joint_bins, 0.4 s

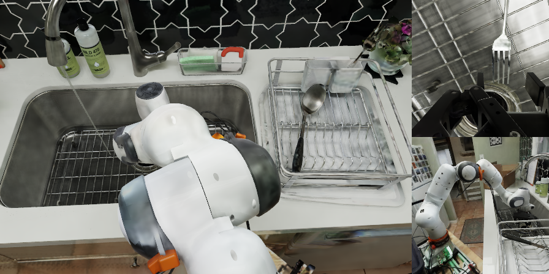R joints -28 40 0 -103 -1 143 -47, 567 -307 -164, -3 -2 -100, -34 94 0, 53. Camera 129 -10 764, 36 -40 -84, -75 -66 -1

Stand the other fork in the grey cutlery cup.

128 129 128 128 128 129 128 156
